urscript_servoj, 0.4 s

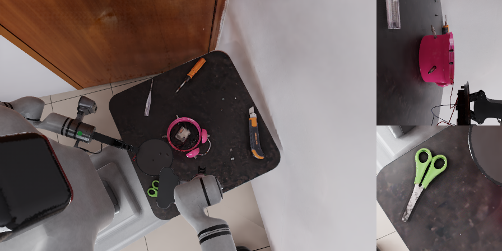R joints 60 88 -157 -90 -115 -63 114, 284 -131 70, 5 3 -100, 62 78 6, 12. L joints 34 -113 128 56 33 63 -111, 154 52 96, 64 -74 -23, 15 -17 97, 2. Camera 266 -95 922, 9 16 -98, 86 -51 -1
servoj([1.0471, 1.5300, -2.7341, -1.5768, -2.0038, -1.0941, 1.9907]) # right
rq_move(207) # right
servoj([0.5877, -1.9655, 2.2255, 0.9774, 0.5833, 1.0942, -1.9388]) # left
rq_move(248) # left

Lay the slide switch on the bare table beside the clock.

servoj([0.9648, 1.5999, -2.7547, -1.4737, -2.0862, -1.0441, 1.9908]) # right
rq_move(255) # right
rq_move(255) # left
